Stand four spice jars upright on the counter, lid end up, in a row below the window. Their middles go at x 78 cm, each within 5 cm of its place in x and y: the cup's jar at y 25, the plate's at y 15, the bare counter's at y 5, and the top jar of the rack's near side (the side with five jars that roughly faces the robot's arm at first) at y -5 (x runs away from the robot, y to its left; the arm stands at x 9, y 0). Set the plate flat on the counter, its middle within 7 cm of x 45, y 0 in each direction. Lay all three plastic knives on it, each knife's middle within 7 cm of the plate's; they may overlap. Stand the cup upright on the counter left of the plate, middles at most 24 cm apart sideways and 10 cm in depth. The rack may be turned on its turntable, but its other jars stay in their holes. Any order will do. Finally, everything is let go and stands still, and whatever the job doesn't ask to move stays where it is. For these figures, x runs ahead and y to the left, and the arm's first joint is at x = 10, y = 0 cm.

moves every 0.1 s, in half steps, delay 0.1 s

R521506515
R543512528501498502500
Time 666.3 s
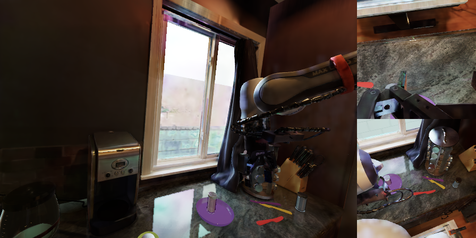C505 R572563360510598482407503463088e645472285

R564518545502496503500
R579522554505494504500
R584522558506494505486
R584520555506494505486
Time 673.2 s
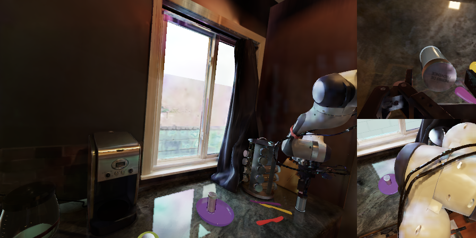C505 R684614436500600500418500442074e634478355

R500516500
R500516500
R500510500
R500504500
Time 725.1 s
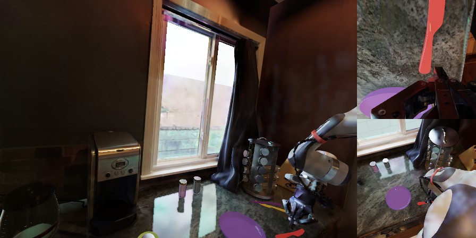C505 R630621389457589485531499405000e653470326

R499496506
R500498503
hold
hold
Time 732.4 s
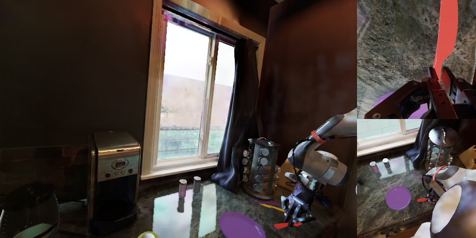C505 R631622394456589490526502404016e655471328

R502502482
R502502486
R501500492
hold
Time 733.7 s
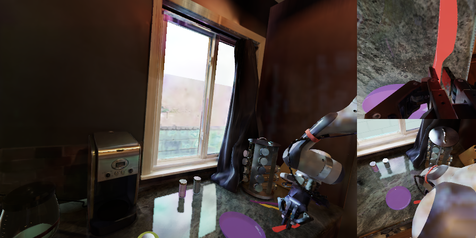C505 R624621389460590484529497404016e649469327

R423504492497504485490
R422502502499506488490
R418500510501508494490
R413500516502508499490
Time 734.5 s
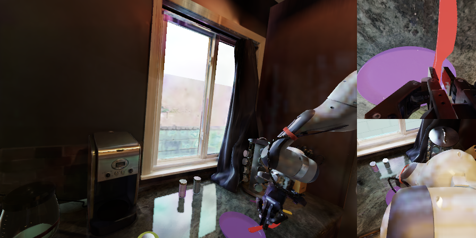C505 R597621387461590482526492404016e639469331

R423498543506506508490e392502518
R424500545507504510490e367504510
R424500545507502510490
R424504545506502508490
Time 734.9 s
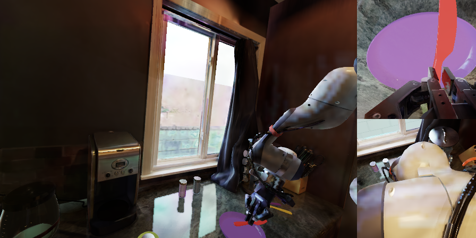C505 R583620391453587485522495403016e628469334

R430508540505502506490e364522502
R447508536504500505490e388522502
R459516532504500502490
R465520527504500502490
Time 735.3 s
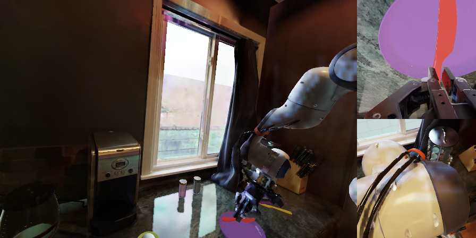C505 R573620395447584487520498402016e612471334

R470520524
R477520519501500502490
R482516520
R490516520
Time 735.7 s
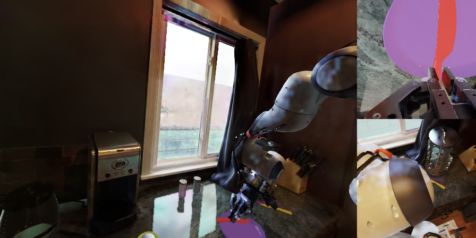C505 R569623396446583488520499402015e602474335

R493514517
R496516515
R497514512
R497508512
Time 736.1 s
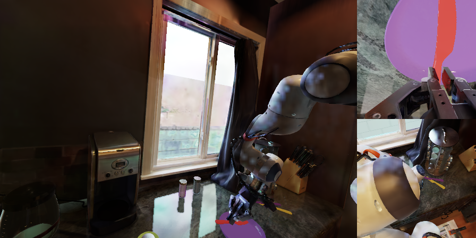C505 R568626397445583488520499402015e597476336

R497504512
R495498514
R495496514
R494496512
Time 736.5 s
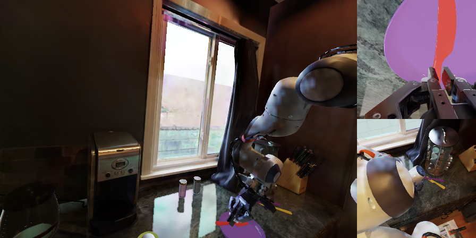C505 R568627397446583488520499402015e595478336

R495496511
R494496509
R497496507
R500498503501500502514
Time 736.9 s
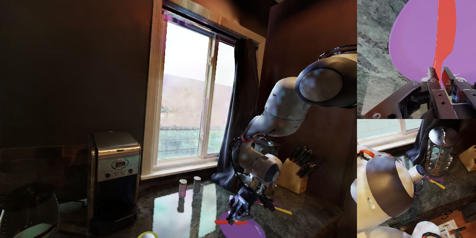C505 R568627398446583488520499402015e594478336

R500498500501500502511
R502500499501500502511
hold
hold
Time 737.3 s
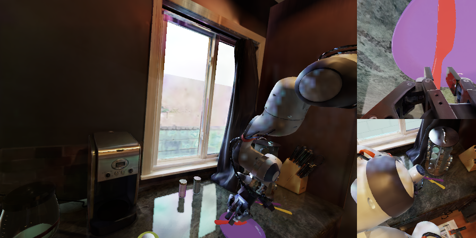C505 R567627399445583489520500402027e594478337

hold
hold
hold
hold
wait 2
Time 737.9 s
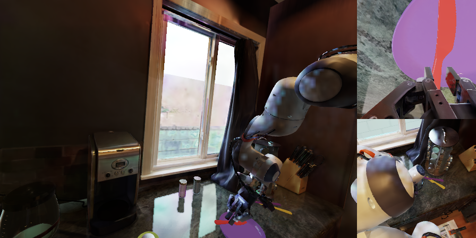C505 R567627399445583489520500402026e594478337

hold
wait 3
R507466503
R515432504500502500500
R540428511500508500500
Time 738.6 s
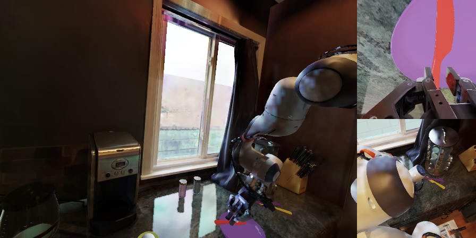C505 R569626399446583489521500402026e596477336

R555432515500514503500
R570452511499518506500
R580468512499520506500
R584482514498520504519
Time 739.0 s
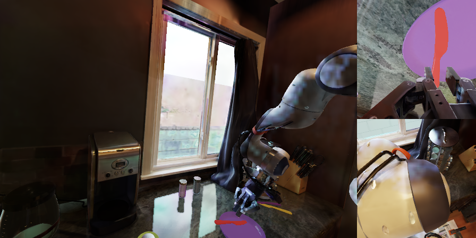C505 R578619402446584492516501401026e609472335

R584488518498520504519
R586492524500518503516e555494507
R586492527500516503507e539496509
R585492530500514503500
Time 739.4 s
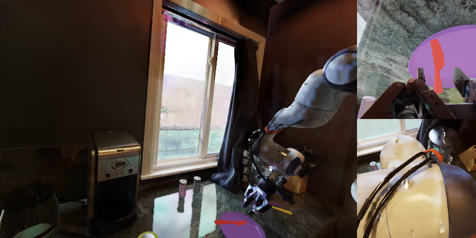C505 R591618406444583498505501400045e616470336

R582492532501514504500
R583492536500512503500
R588496543501512502500
R591498548500512500500
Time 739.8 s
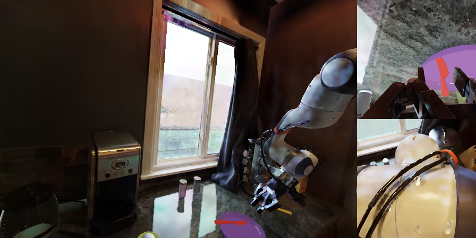C505 R604617409441581504496502400045e619471339

R592502552499514498500e469524547
R590504553499514498500e471528553
R587504556499514498500
R584504558500514500500
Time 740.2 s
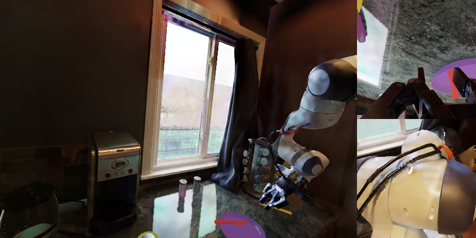C505 R617616416440579509488502401045e617473344

R582506559499514498500
R583508561497514500500
R582510562497512500500e494542571
R581510565496512501500e503544572
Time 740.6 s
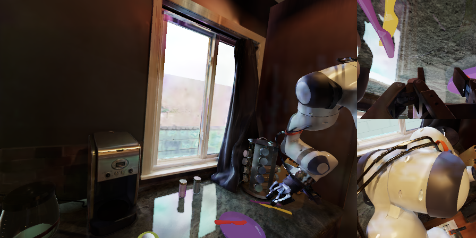C505 R629616423439578515479503402045e616477352

R580510566497512502500
R578508567497514502500
R575510567497514502500
R553510550496510501500
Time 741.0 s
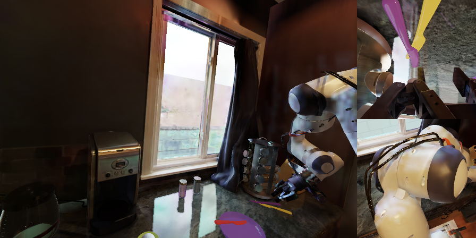C505 R641616432439577520472503404045e618482360

R545514546494508502500
R538514542494508502500
R536514543494508502500e520530538
R534512537491508501500e521526532
